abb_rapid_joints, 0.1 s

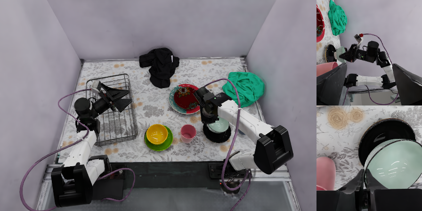R joints 30 78 58 -56 14 27, 222 -207 112, 32 -11 -94, 2 -99 13, 4. L joints 6 56 26 34 56 -90, 269 170 287, 64 -77 5, -9 -1 100, 78. Camera -181 17 960, 51 2 -86, 0 -100 -3
T_ROB_R: MoveAbsJ [30.0,78.1,57.5,-56.3,14.2,26.7], vmax, fine, tool0;
T_ROB_R: g_MoveTo 3.9;
T_ROB_L: MoveAbsJ [5.5,55.6,26.0,34.5,56.1,-90.1], vmax, fine, tool0;
T_ROB_L: g_MoveTo 78.1;

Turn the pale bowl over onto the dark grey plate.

T_ROB_R: MoveAbsJ [30.6,80.0,53.0,-53.2,19.4,27.2], vmax, fine, tool0;
T_ROB_R: g_MoveTo 0.0;
T_ROB_L: MoveAbsJ [8.0,54.2,23.7,31.1,55.1,-90.6], vmax, fine, tool0;
T_ROB_L: g_MoveTo 78.2;
